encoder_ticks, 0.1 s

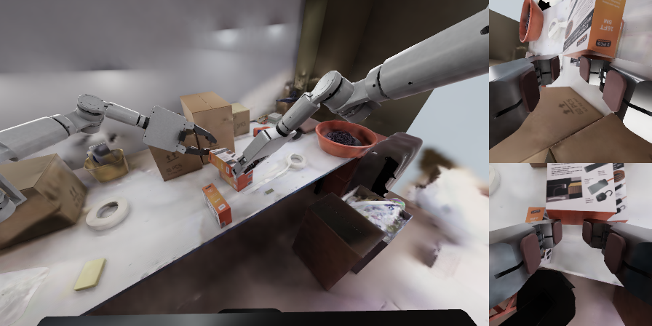R joints 41 94 106 76 27 35 -47, 588 26 170, 28 48 -83, 64 -74 -21, 45. L joints -10 55 14 -50 30 -61 -43, 740 164 208, 32 -75 -58, -52 38 -77, 45. Torso joints 121. Base. Camera 56 2 639, 79 1 -62, -1 -100 -2
2518,3121,3255,2914,2359,2448,1510,45,1933,2669,2212,1479,2387,1358,1555,45,121,0,0,2048

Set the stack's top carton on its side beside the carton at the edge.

2511,3108,3262,2913,2368,2469,1516,45,1927,2665,2213,1484,2384,1332,1557,44,121,0,0,2048
